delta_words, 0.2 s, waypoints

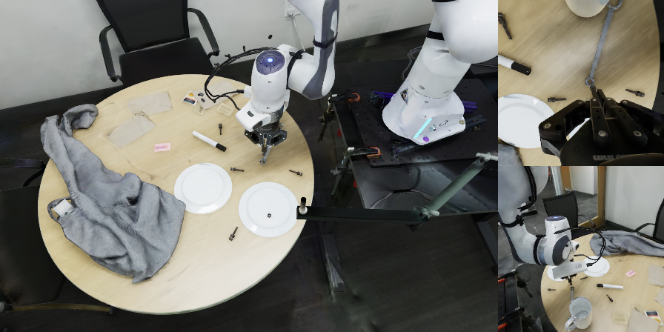R 49 839 597, 0 100 0, 99 0 -15, 7. Camera 925, 0 85 53, 100 0 0

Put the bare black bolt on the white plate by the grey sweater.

R left 25 up 2 near 12 cw 6 close 6
